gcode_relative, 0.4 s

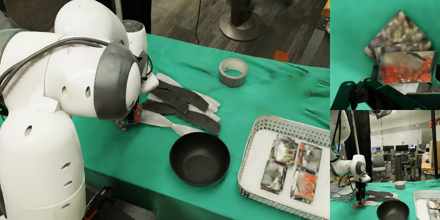R 465 222 8, -12 -2 -99, 86 49 -12, 80. Camera 10 -227 961, 45 32 -83, 58 -82 0

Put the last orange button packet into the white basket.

G91 G1 X0.1 Y-0.1 Z-6.6 A0.0 B0.0 C0.0 S79.7
